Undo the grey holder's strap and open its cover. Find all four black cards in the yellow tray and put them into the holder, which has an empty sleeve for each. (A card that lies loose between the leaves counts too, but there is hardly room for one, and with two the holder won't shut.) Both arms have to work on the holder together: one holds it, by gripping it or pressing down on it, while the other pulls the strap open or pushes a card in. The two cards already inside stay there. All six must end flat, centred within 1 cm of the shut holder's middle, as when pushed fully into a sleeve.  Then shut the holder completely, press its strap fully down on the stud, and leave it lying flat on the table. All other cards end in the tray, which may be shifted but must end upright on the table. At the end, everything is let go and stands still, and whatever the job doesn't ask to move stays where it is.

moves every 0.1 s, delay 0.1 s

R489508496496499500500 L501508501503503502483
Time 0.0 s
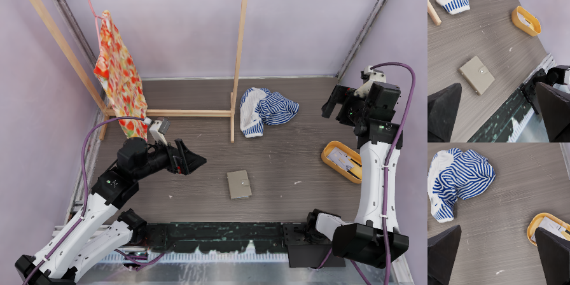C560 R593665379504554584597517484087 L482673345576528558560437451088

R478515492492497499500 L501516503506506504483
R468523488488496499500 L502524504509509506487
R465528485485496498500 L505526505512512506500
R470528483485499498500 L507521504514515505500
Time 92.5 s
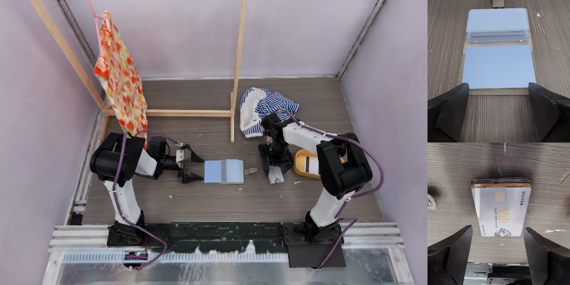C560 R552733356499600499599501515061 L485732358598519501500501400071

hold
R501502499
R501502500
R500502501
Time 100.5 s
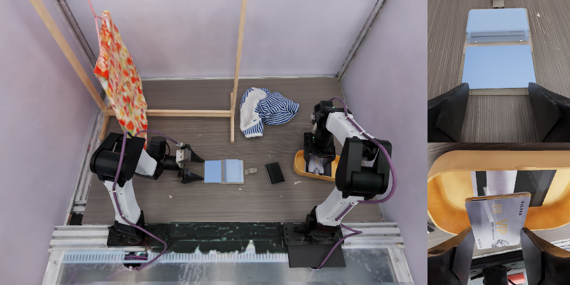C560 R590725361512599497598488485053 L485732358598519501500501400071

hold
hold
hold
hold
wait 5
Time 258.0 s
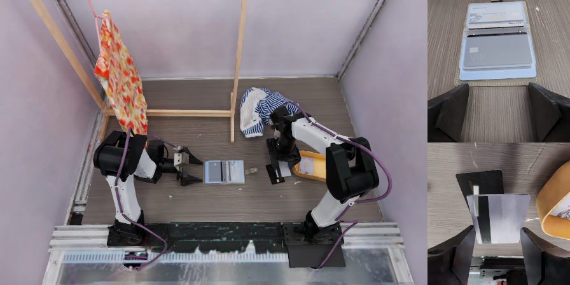C560 R560726358502600501599498511053 L483735357599517502501503400071

R534481497499502500490 L499503500
R535484499500503501490 L499503500
R534485501501503501490 L499503500
R539487500501505501490 L499503500
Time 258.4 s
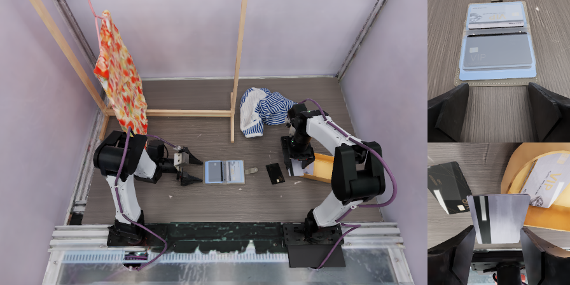C560 R572724358503600499600497502053 L483735357599517502501503400071

R538488499500505501490 L499503500
R534489499500504501490 L499503500
R537489500500504501490 L499503500
R534490502501503501490 L499503500
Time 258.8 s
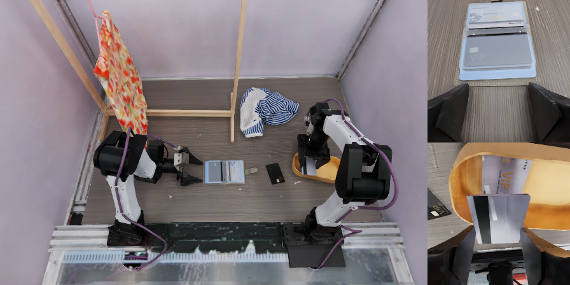C560 R584724358503600499599497489053 L483735357599517502501503400071

R532490503501503501490 L499503500
R523490504 L499503500
R518493505500499501490 L499503500
R515494506500498501490 L499503500
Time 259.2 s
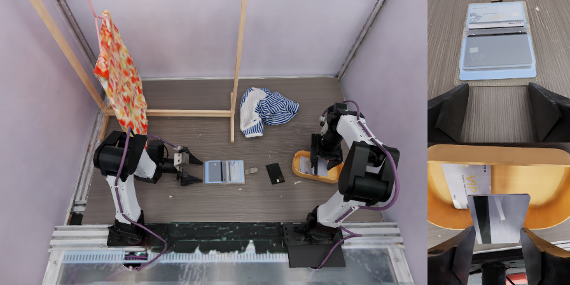C560 R594723358503600499598497481053 L483735357599517502501503400071

R515494506501499501490 L499503500
R514494505501499501490 L499503500
R512493506501499501490 L499503500
R508492507502498501490 L499503500
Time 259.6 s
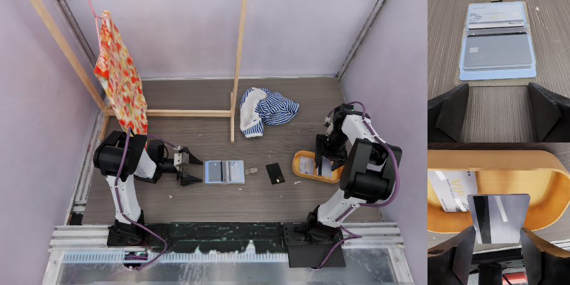C560 R598724358502600497597497478053 L483735357599517502501503400071

R507494507502497501490 L499503500
R507495507502497501490 L499503500
R508497507502497501490 L499503500
R507498508502498501490 L499503500
